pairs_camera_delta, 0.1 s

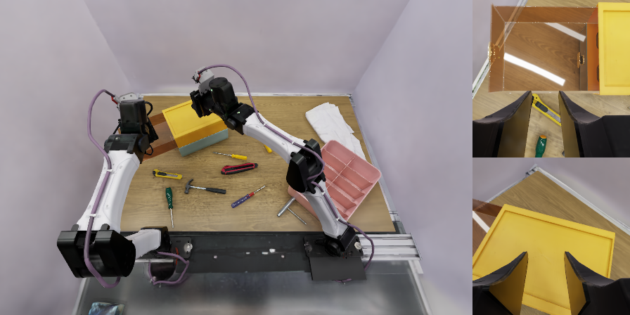R -147 -212 836, -69 -46 56, 70 -62 35, 42. L -323 -81 765, -38 -33 86, 88 -40 23, 30. Camera 854, 0 -50 -87

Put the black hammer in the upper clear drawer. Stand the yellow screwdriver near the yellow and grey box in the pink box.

R: position x=+2 y=+1 z=-3 rotation rx=-0.1 ry=+0.0 rz=-0.1 grip=+1 | L: position x=+1 y=+3 z=+1 rotation rx=-0.3 ry=+0.0 rz=-0.6 grip=+1
